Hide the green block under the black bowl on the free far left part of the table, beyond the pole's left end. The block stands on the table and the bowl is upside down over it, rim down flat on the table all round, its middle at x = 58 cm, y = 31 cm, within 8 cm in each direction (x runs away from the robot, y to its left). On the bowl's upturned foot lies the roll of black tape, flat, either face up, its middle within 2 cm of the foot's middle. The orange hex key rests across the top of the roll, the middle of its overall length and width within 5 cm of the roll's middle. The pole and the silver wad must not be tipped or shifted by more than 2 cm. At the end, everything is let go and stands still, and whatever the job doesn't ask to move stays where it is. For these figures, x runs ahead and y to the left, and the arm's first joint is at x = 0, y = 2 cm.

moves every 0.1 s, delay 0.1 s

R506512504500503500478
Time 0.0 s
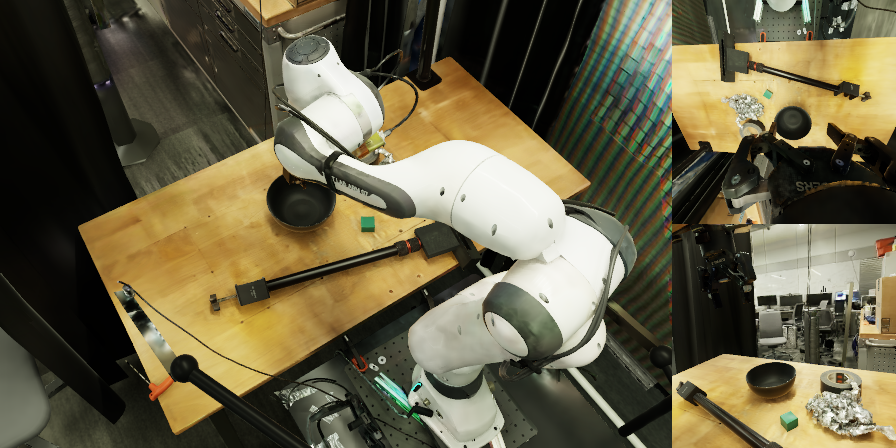C556 R494732429505599509416509447084e571663333

R511524507499506501478
R520542514499511502481
R526554519498515503490
R531564522498518503500
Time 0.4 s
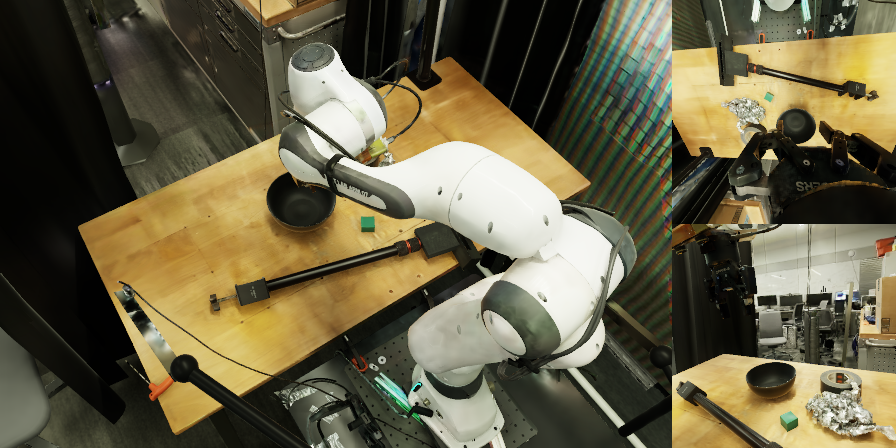C556 R498742432505600507412508453062e570663334

R532568522498519503500
R532570522498520504500
R532570521498520504500
R531569521498520504500
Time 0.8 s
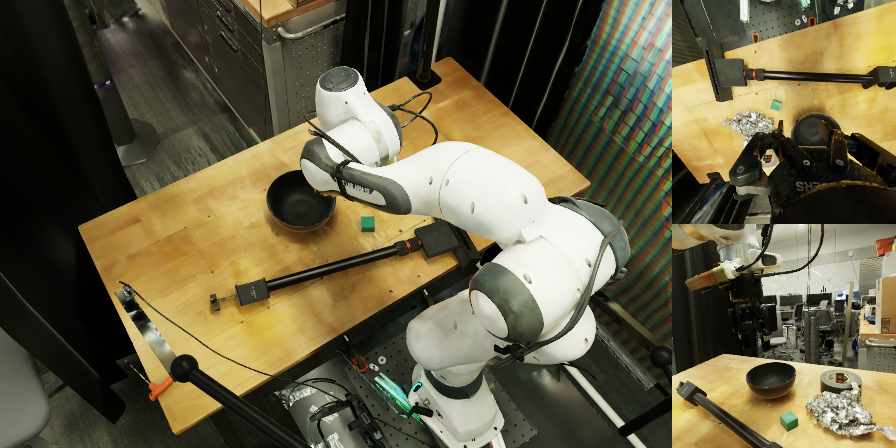C556 R508763439504600504405505470062e567662339

R531568521498520504500
R527562519498518504500
R524556518498517503500
R518543515498514503500
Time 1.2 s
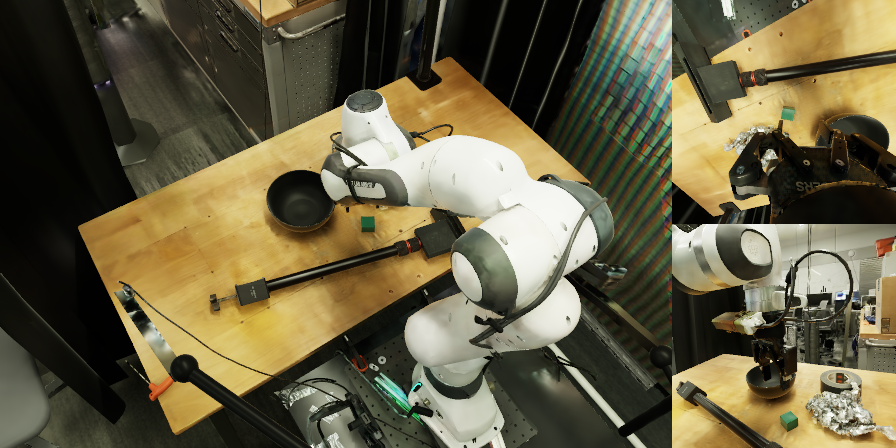C556 R518782444502600501401502487062e563660348

R513533513499511502500
R507519509499508502500
R503509506500505502500
R500502504501503501500
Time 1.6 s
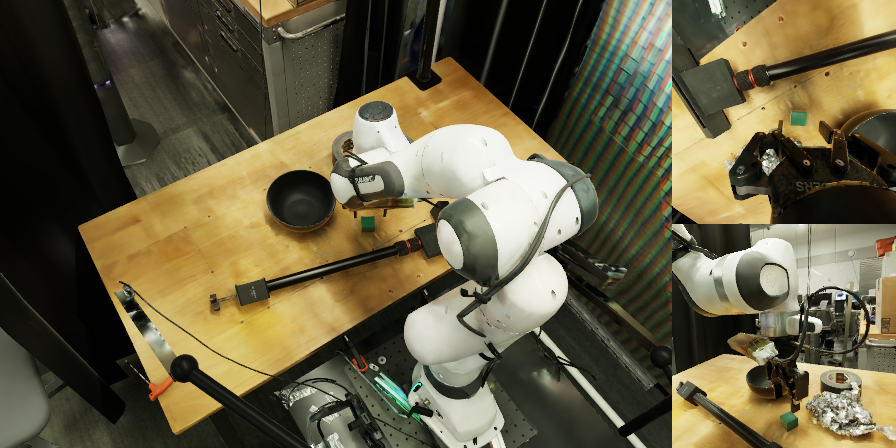C556 R521791447501600499400501494062e560660356

R499499503501503501500
R499498503501503501500
R499498503
R499498502
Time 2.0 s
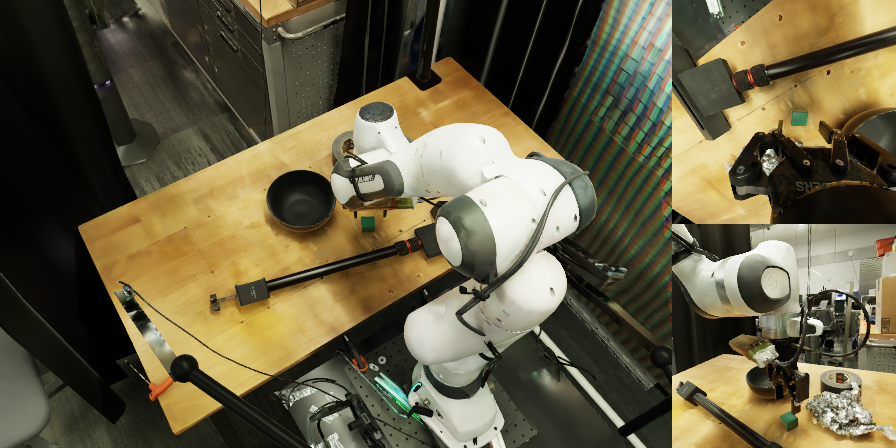C556 R521791447501600499400501496062e560660356

R500499502
hold
hold
hold
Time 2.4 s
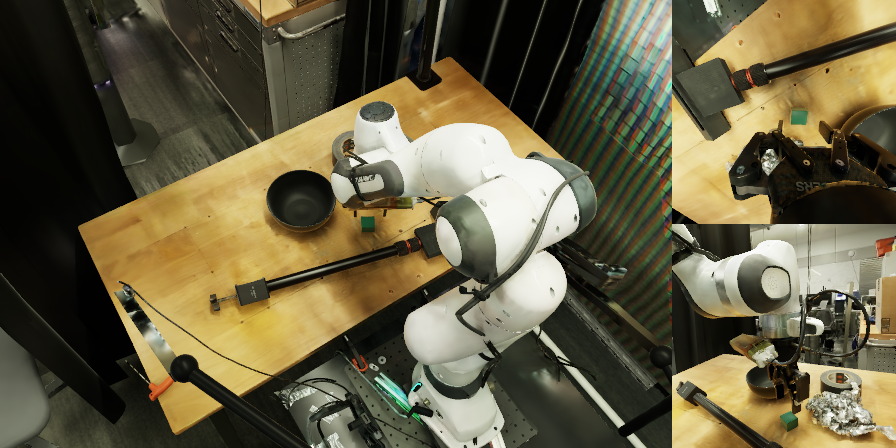C556 R521791448501600500400501497062e560660357

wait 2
R499510500500501500500
R499520500500503500500
R499529499500503500500
R499534498499503500500
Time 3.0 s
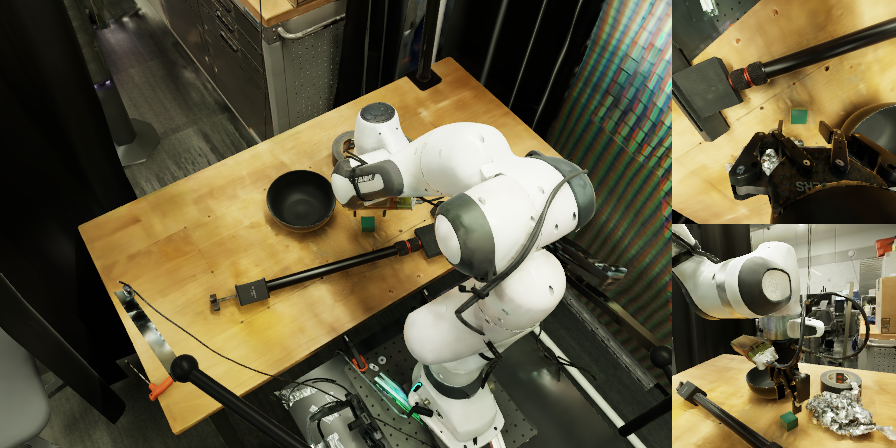C556 R521793448500600501400500499062e559660359

R499532498
R499527499
R500518499
R500511498
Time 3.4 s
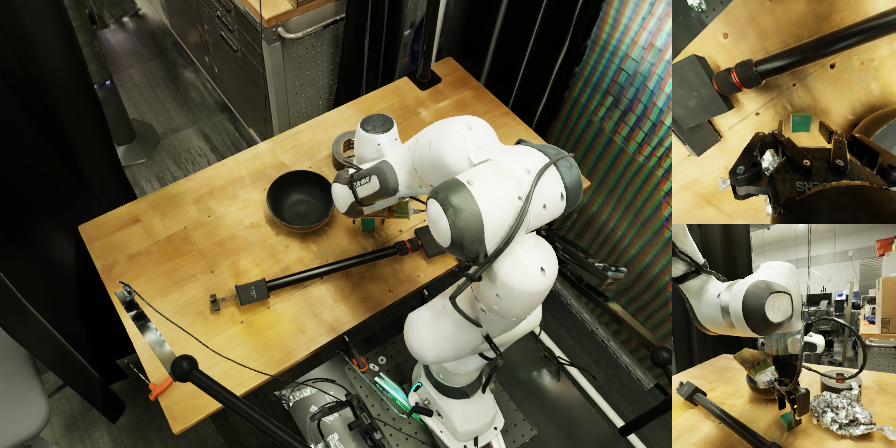C556 R520801448499600500400499501062e557660364

R500506498
R500503498
R500503498
R500503498
R500503498
R500503498
R500502499
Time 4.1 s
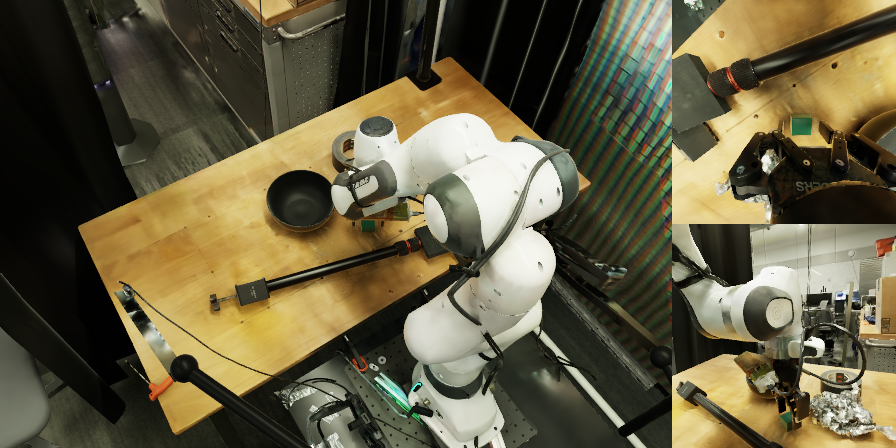C556 R520802448500600499400500501062e557661366

hold
hold
hold
hold
hold
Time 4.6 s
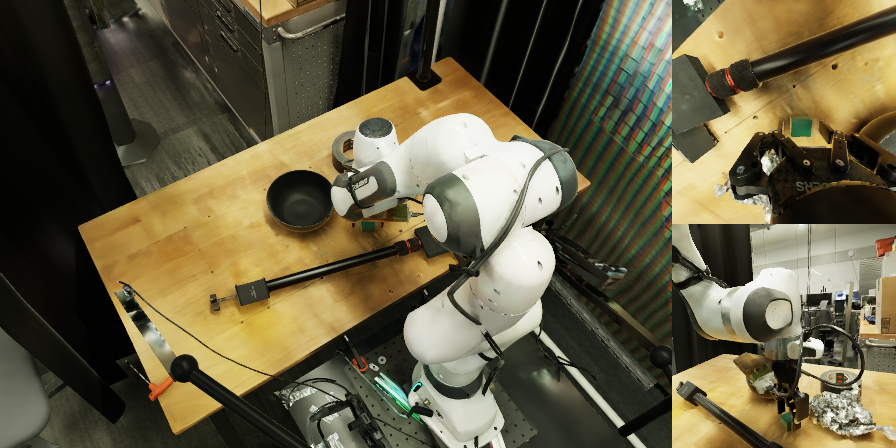C556 R520802448500600499400500501062e556661366

hold
hold
R500500500500500500460
R500500500500500500460
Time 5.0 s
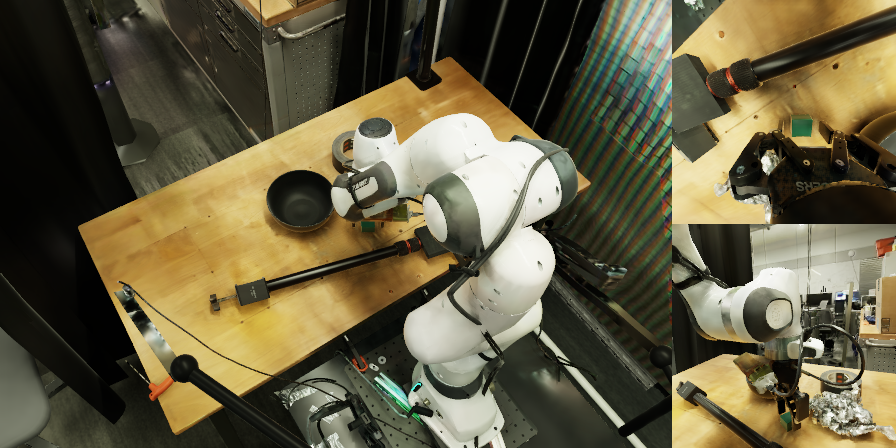C556 R520802448500600500400500501060e556661366

R500500500500500500460
R500500500500500500460
R500500500500500500460
R500500500500500500467
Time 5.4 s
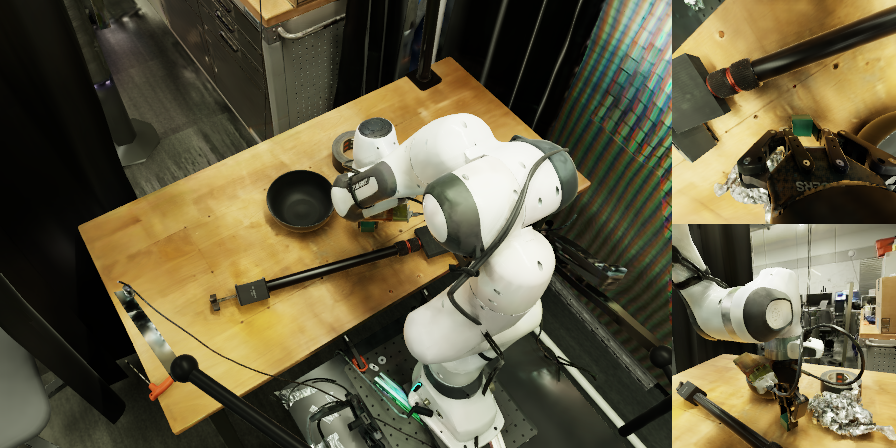C556 R520802448500600500400500501034e557661366

R500500500500500500467
R500500500500500500467
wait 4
R500485500
R500469500
R492446500
R484427498
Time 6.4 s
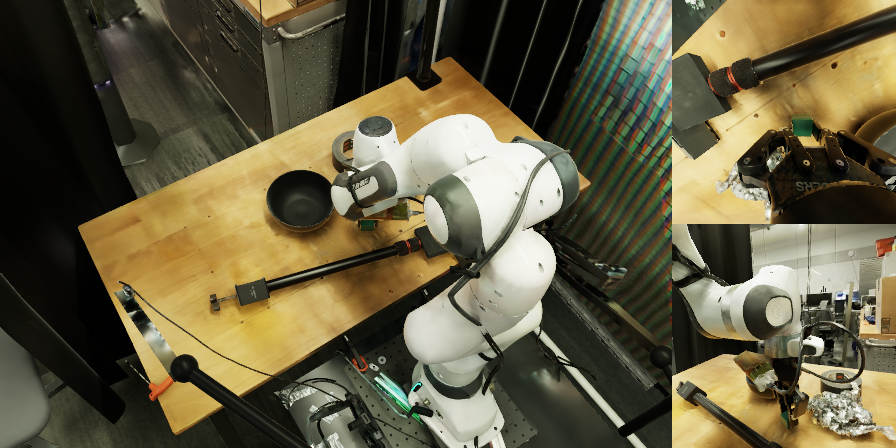C556 R520799449500600500400500501034e557660362

R464422495
R446426492
R427443489
R416459488497500502490
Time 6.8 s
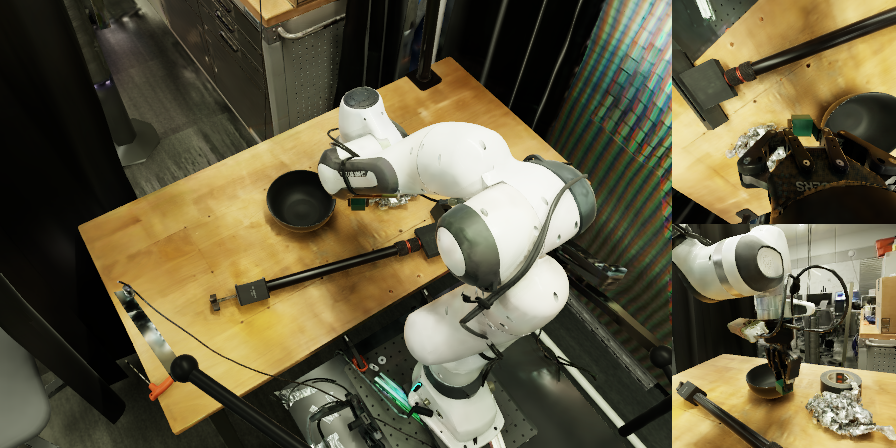C556 R509778450502600503400502501034e559660354

R410476489496500502490
R407488491495500502490
R406497493494501501490
R405501495493501501490
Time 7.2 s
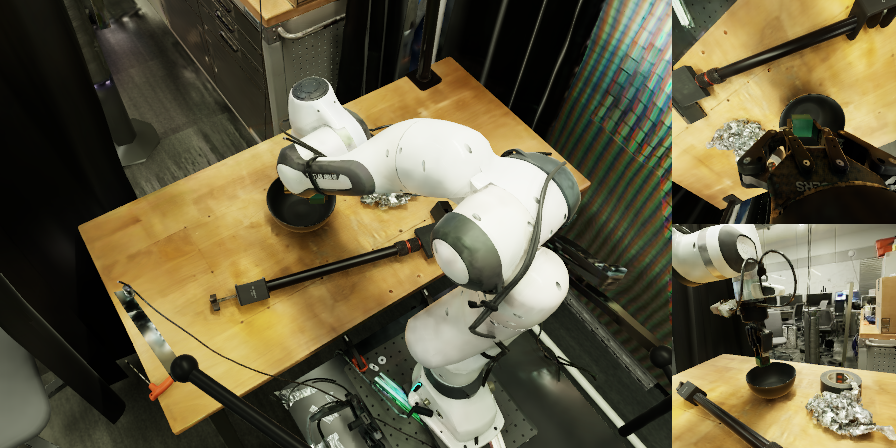C556 R483771446500600505400500501034e554661358

R406503498494500500490
R407504500495500499490
R408510500495500498490
R408516499495500498490
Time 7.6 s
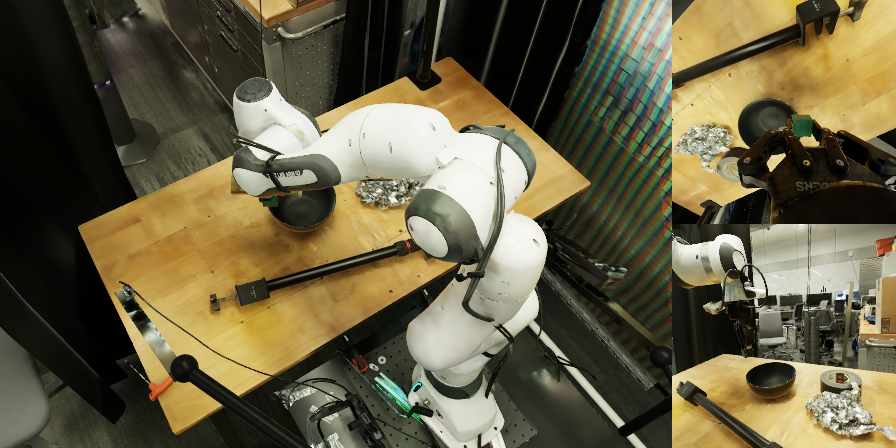C556 R456772444499600504400499501034e544664372

R413531500495500498490
R419543500496500498490
R437555501496500498490
R452561502496500498490
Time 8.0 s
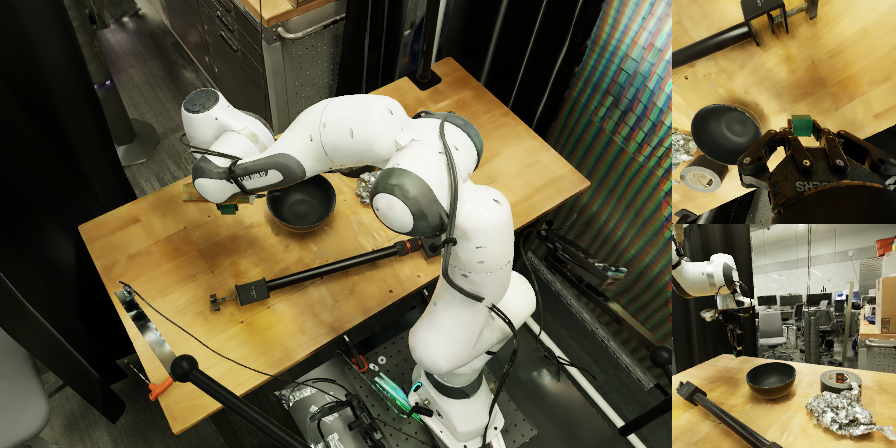C556 R433782443499600502400499501034e532672385

R468555504497501499490
R480546505
R488531505
R492519504
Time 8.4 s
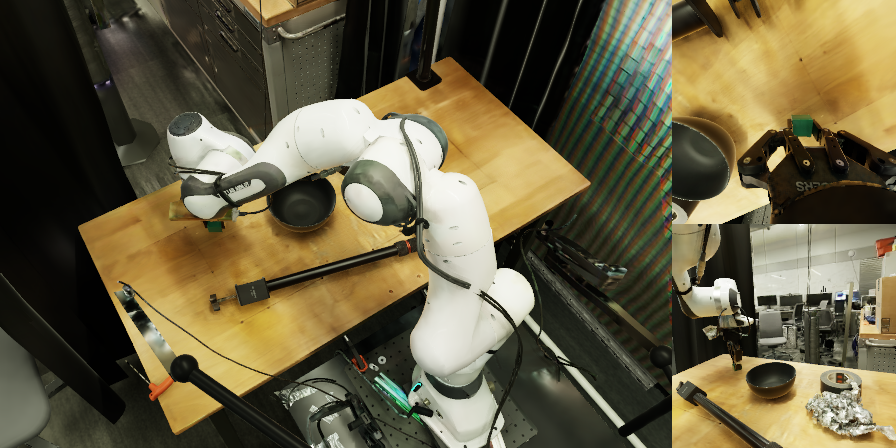C556 R427799443500600499400500502034e524680394

R494511503
R495507502
R495504502
R496503501
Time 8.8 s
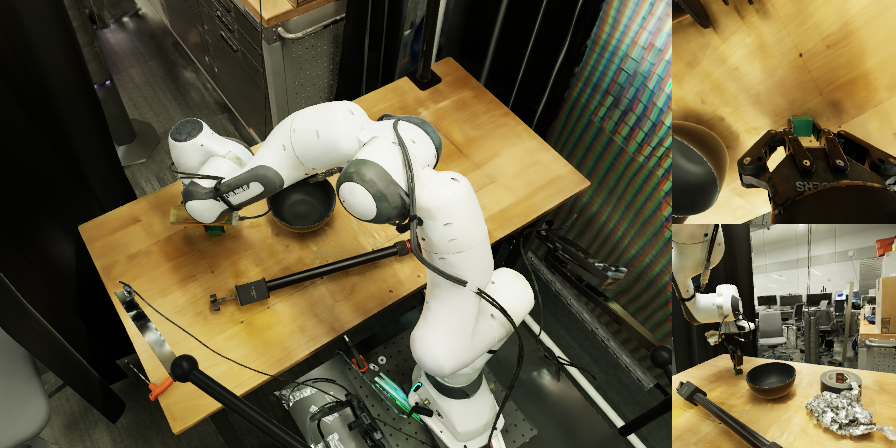C556 R426801443499600499400499502034e523682395

R496501501501499499529
R496501501501499499529
R496501501501499499529
R496501501501499499521
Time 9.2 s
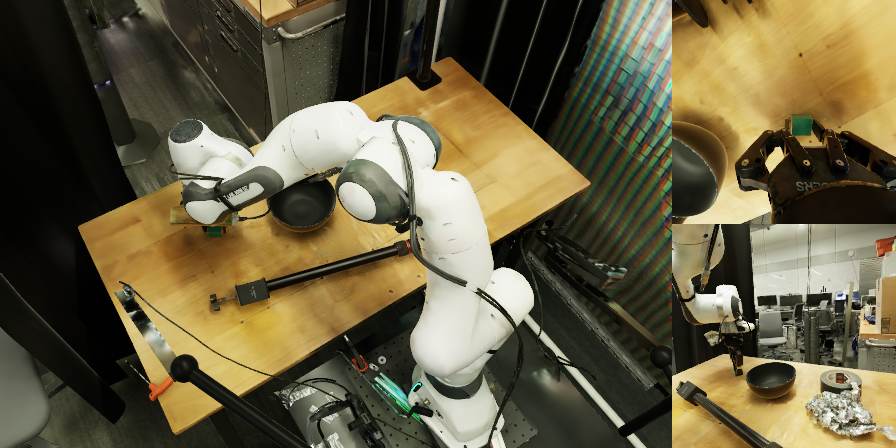C556 R426802443499600499400499501050e522683395

R497501501500500499512
R498501501
hold
hold
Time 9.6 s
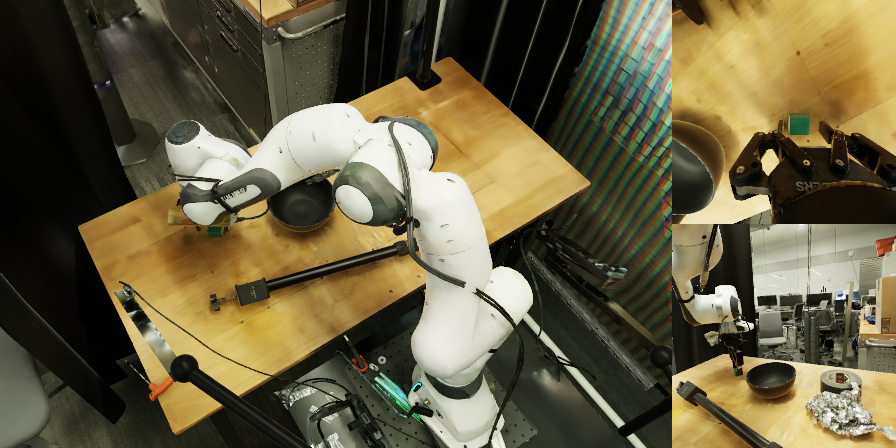C556 R425802444500600500400500501063e521683395

R502500499
R502499498
R502499497
R501499497
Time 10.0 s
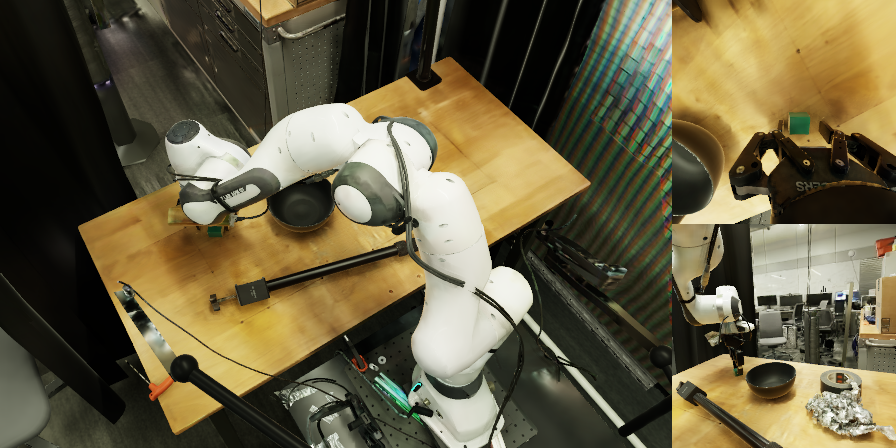C556 R425802444500600500400500501063e521683395

R500499497
R500499498
R500499498
hold
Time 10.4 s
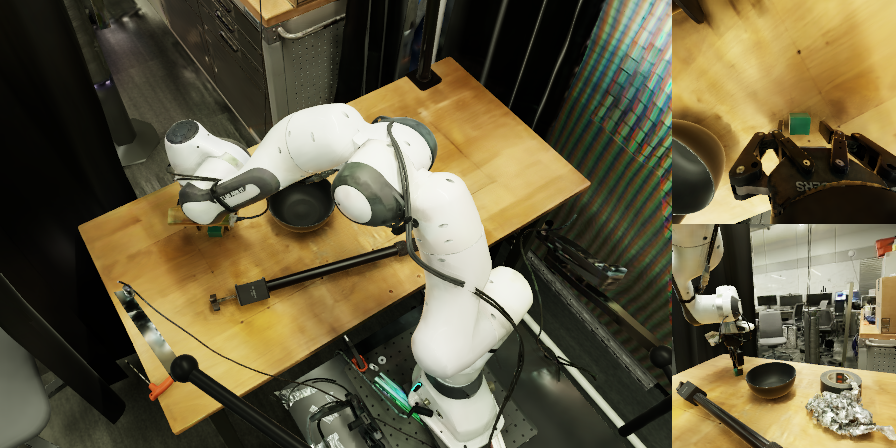C556 R425802444501600500400501501063e521683395

hold
R500484499
R500469499500501500500
R512459498501510501483
